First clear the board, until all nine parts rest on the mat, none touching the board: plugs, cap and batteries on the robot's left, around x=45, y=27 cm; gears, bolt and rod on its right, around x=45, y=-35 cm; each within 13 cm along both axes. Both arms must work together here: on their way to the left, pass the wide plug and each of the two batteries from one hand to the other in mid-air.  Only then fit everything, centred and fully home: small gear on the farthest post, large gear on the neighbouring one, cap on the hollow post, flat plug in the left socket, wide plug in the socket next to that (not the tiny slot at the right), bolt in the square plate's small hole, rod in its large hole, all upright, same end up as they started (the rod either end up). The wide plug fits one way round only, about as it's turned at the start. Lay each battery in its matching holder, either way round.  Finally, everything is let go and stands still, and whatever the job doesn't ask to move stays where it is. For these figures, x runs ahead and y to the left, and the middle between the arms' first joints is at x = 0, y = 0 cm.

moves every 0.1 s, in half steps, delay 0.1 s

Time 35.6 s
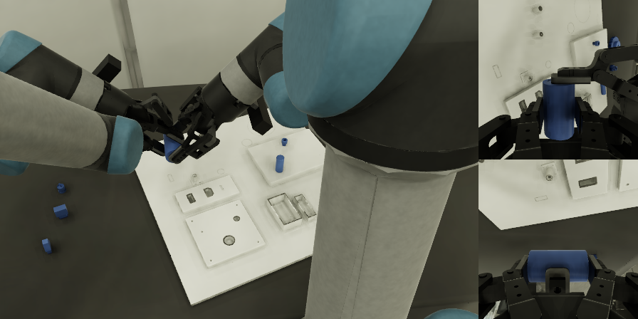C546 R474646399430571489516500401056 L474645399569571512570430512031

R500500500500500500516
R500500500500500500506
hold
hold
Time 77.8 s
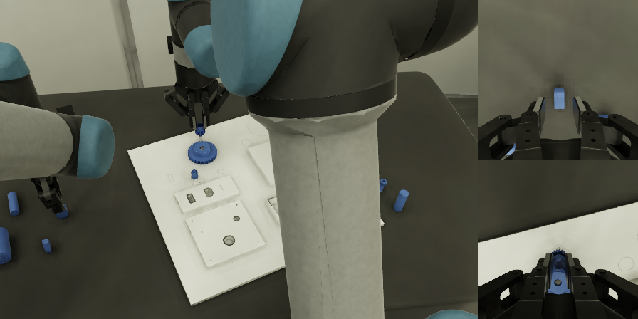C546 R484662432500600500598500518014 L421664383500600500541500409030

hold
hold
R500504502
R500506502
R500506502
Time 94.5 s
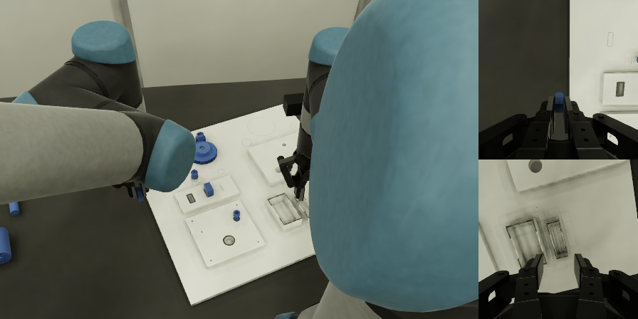C546 R536658382500600500599500516034 L460656381500600500591500540009

R614500511 L598534540
R614502511 L572546530
R611500513 L533548514
R613502513 L518538507
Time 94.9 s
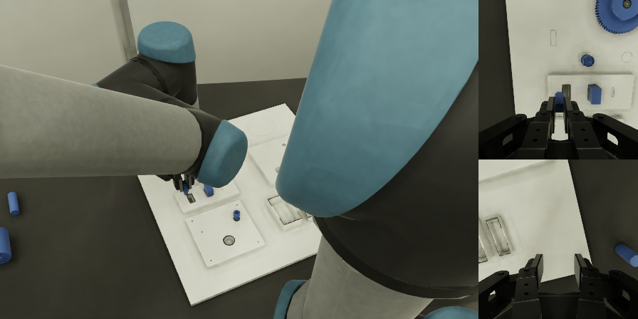C546 R559658384500600500599500516034 L480661390500600500591500541009

R601500512 L504520500
R592500510 L502510498
R562498508 L500504498
R544500507 L500504498
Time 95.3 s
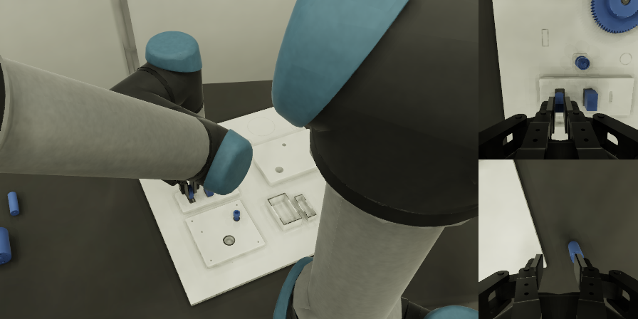C546 R575658386500600500599500516034 L481665390500600500591500541009

R520498505
R510498505
R502498502
R502498502
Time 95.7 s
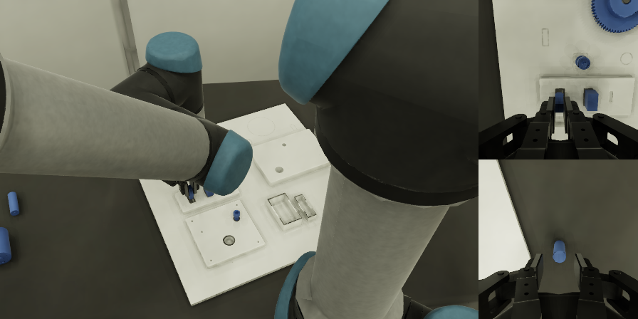C546 R580658386500600500599500516034 L481665390500600500591500541009

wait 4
L500502500
L500504498
L500506498
L500506498
L500506500
L500506500
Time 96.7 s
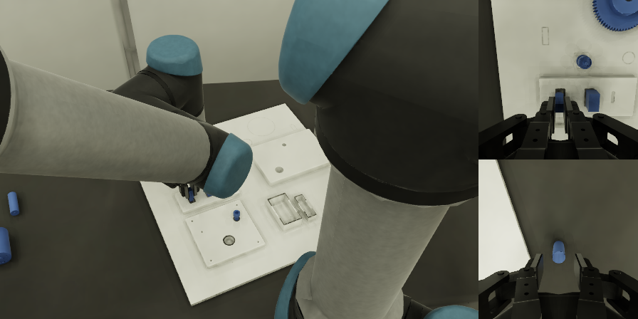C546 R581658386500600500599500516034 L481666390500600500591500541009

L500504502
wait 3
L500496500
L500492500
L500492500
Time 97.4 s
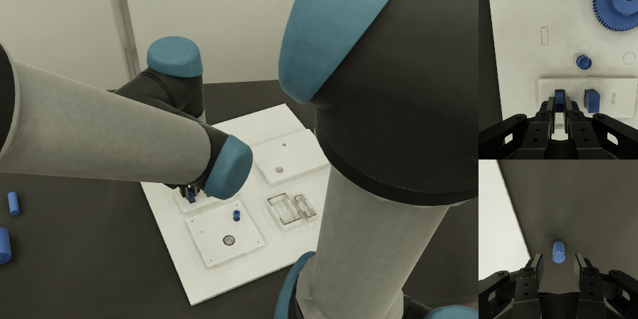C546 R581658386500600500599500516034 L481666390500600500591500541009

L500494502
L500494502
L500494502
L500494502
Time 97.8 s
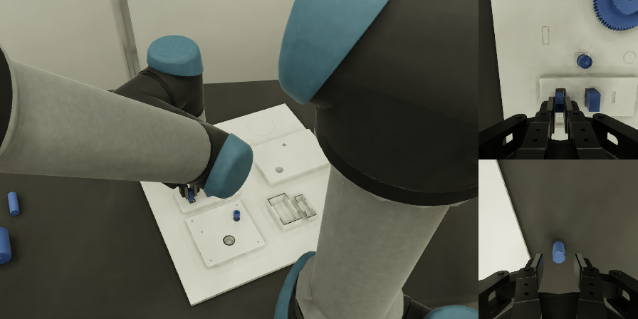C546 R581658386500600500599500516034 L481666390500600500591501541009

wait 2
L500500500
L500502500
L500504500
L500506500
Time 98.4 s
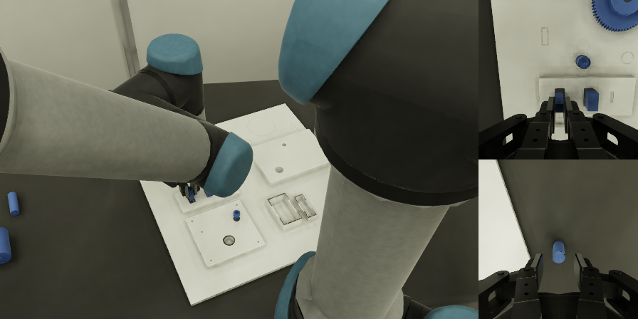C546 R581658386500600500599500516034 L481665390500600500591500541009

L500508500
L500510500
L498510498
L498508498
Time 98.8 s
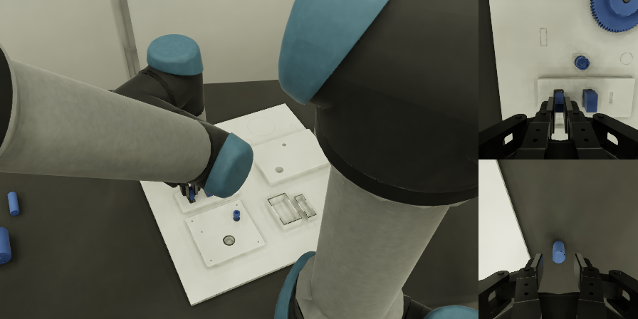C546 R581658386500600500599500516034 L481666390500600500591500541009

L498506498
L498506498
L498506498
L500504500
hold
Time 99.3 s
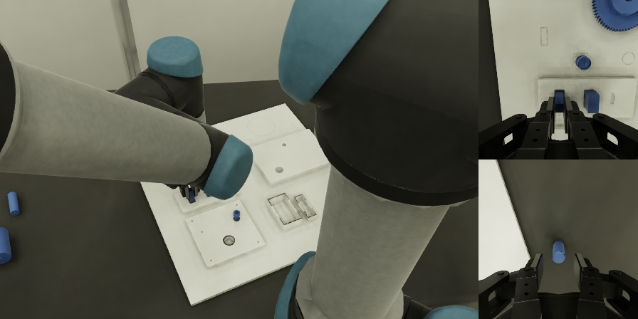C546 R581658386500600500599500516034 L481667390500600500591500541009

L500502500
L498504498
hold
hold
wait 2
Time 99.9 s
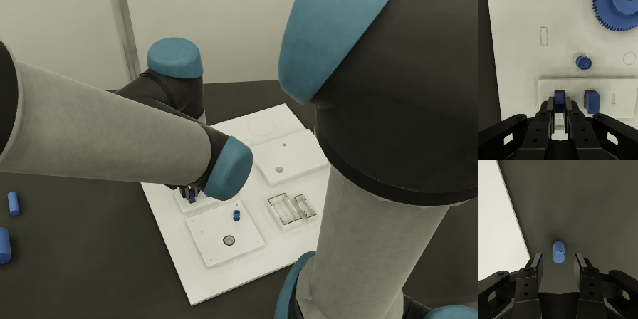C546 R581658386500600500599500516034 L481667390500600500591500541009

R500510500 L500504500
R500520500 L500508500
R500530500 L500510500
R498534500 L500508500
R498528498
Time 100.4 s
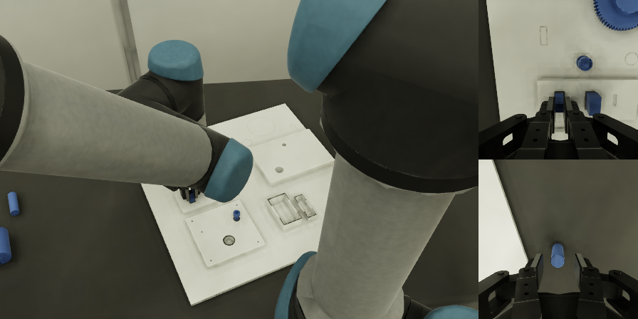C546 R581660387500600500599500516034 L481668390500600500591500541009

R498522498
R498514498 L500500500500500500514
R496512498 L500498500500500500512
R496508496498500500492 L500498500500500500512
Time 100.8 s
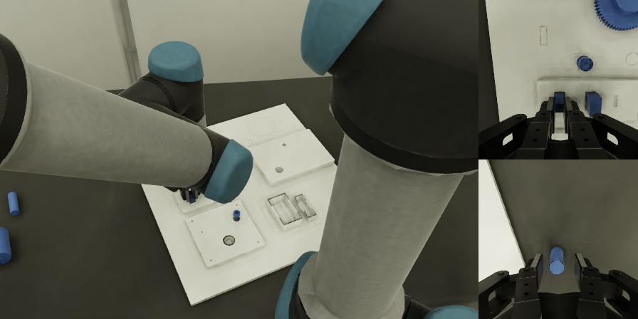C546 R581664387500600500599500516034 L481669390500600500591500541013

R496506496498500500492
R496504496498500500486
R496504498500500502493
R496504498500500502477
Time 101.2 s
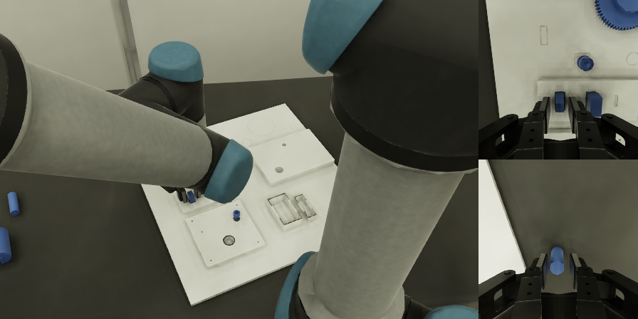C546 R581665387500600500599500516022 L481669390500600500591500541021

R498502498500500500483
R500500498498500500486
R500500498500500500487
R500500500500500500487
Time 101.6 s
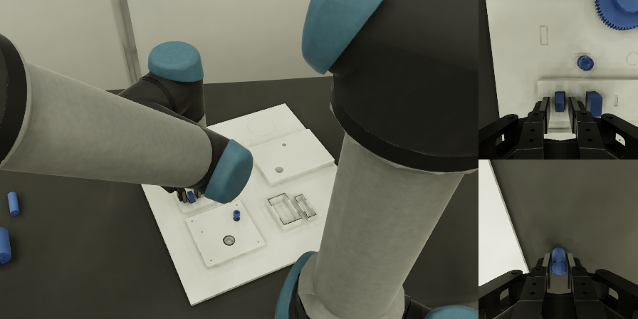C546 R581665387500600500599500516015 L481669390500600500591500541021

R500498500500500500487
hold
hold
hold
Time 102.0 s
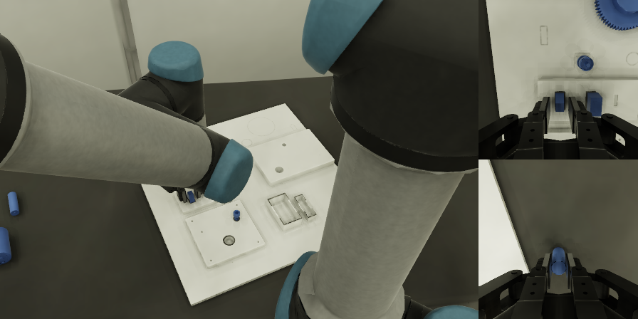C546 R581665387500600500599500516015 L481668390500600500591500541021

hold
R500484500 L500482502
R500470500 L500464502
R472442494 L469450490500512500500
R445428487 L437450480500524500500
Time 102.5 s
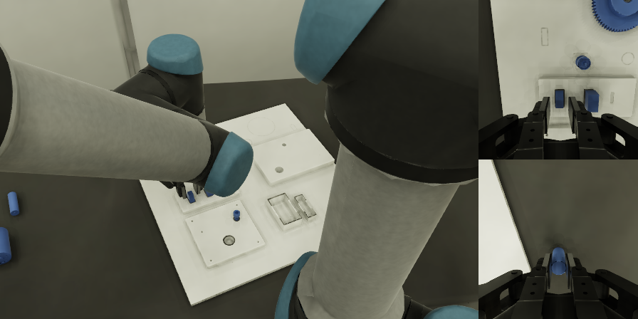C546 R580662386500600500599500516015 L481666390500600500591500541021

R395438476 L388466463500550498500
R368464468 L364482458500564498500
R344488462 L345496448500584500540
R342496460 L347496451502592500540
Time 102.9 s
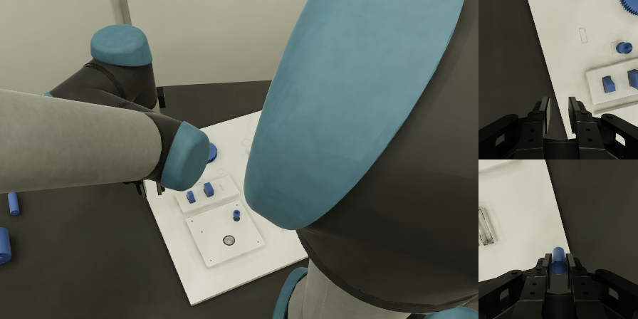C546 R562652382500600500599500516015 L461659384500600500599500511022

R342500460 L345498448500602500540
R342500460 L345498448500604500540
R342500458 L345500448500602500531
R342500458 L347500449500598500519
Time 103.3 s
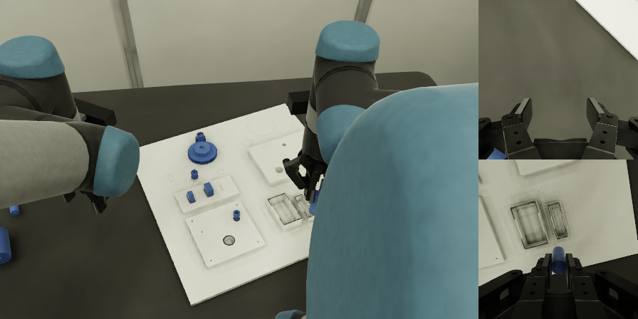C546 R533652375500600500599500516015 L433658375500600500587500451062

R350504463 L353500451500584500508
R358508465 L359500451500572500500
R391524473 L386516459500550500500
R419538481 L412530469500536500500
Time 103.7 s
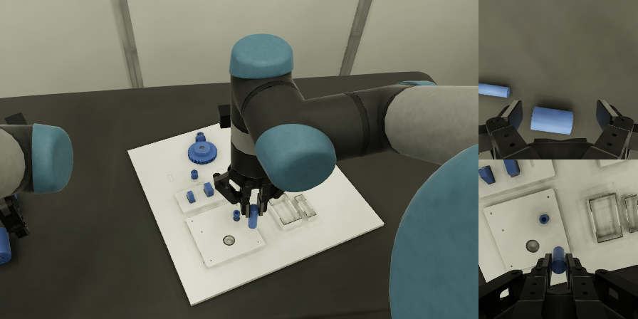C546 R507653368500600500599500516015 L407658367501600500552500414076

R460540492 L457538483500516500500
R482536497 L481536491498508500500
R500520500 L500524496
R500510500 L500514498
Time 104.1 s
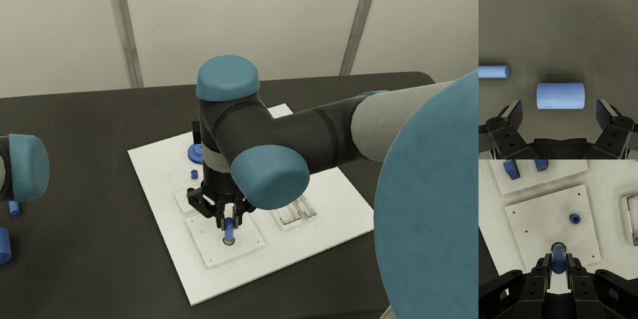C546 R500659367500600500599500516015 L399663364501600501541500409076

L500506498
L500506498
L500504498
L500504498
L500504498
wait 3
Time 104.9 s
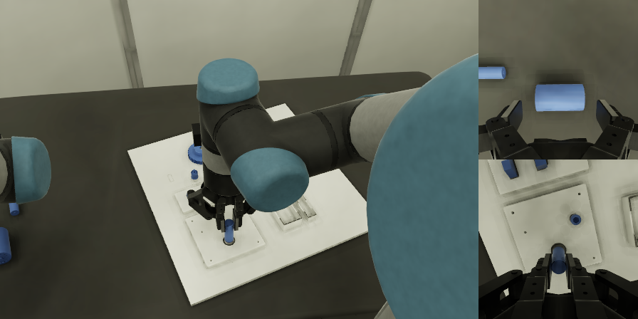C546 R500660367500600500599500516015 L399664364501600500541500409076

R500504498
R500506498
R500508498
R500506498
R500508498
R500506500
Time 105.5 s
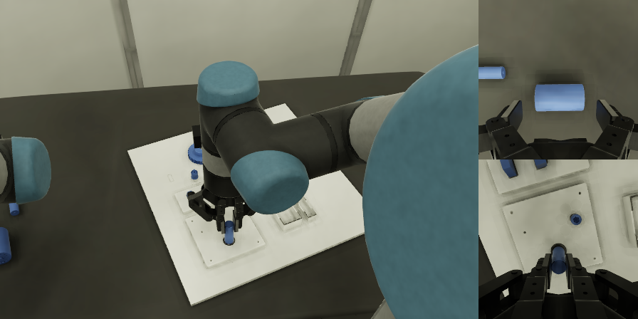C546 R500661366500600500599500516015 L399664364501600500541499409076

R500506500
R500504498
R500504498
R500502498
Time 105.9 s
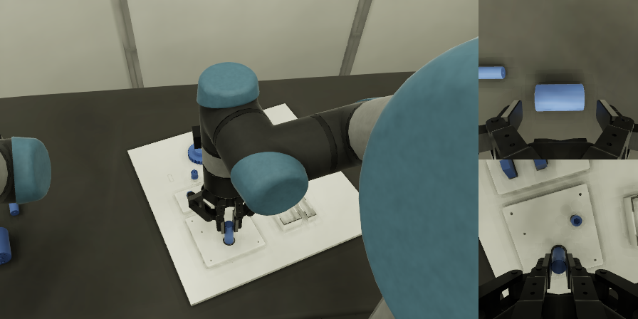C546 R500661367500600500599500516015 L399664364501600500541499409076

R500502496
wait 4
R500504498
R500504498
R500504498
hold
hold
hold
R500504500 L500508500
R500508500 L500516500
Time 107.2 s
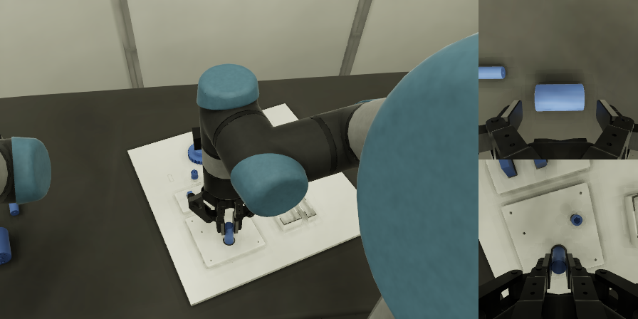C546 R500662367500600500599500516015 L399664364501600500541499409076

R500510500 L500524498
R500508500 L500524498
L500520498
L500514500
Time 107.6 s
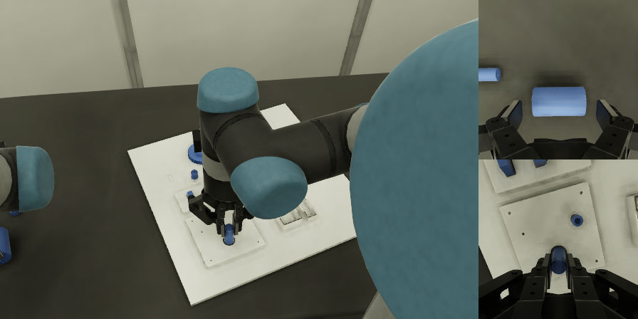C546 R500663366500600500599500516015 L399668364501600500541499409076

R500500500500500500514 L500508500
R500500500500500500512 L500506500
R500500500500500500512 L500502500500498500488
L500500500500498500488
